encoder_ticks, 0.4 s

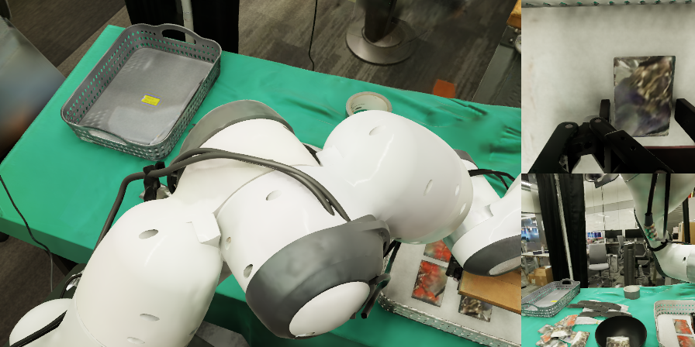R joints -22 31 -9 -111 4 142 -46, 534 -328 37, -1 -6 -100, -23 97 -6, 61. Camera 10 -227 961, 45 32 -83, 58 -82 0
1793,2396,1949,782,2088,3666,1520,61

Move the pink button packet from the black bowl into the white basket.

1792,2384,1955,778,2092,3668,1515,64
